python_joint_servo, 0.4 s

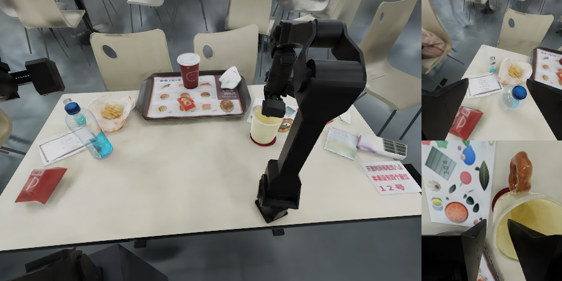R joints -28 95 71 -66 0 97, 259 -367 89, 1 0 -100, -82 57 0, 30. L joints 0 71 74 -43 0 -1, 359 229 271, 76 0 -65, 1 -100 1, 86. Camera -126 -2 547, 58 -24 -78, -38 -92 0
right.servo_j([-0.491, 1.662, 1.244, -1.151, -0.004, 1.691])
right.gripper.move(0.030)
left.servo_j([-0.001, 1.243, 1.286, -0.750, -0.001, -0.016])
left.gripper.move(0.086)

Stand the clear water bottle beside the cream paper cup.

right.servo_j([-0.490, 1.654, 1.272, -1.183, -0.004, 1.691])
right.gripper.move(0.034)
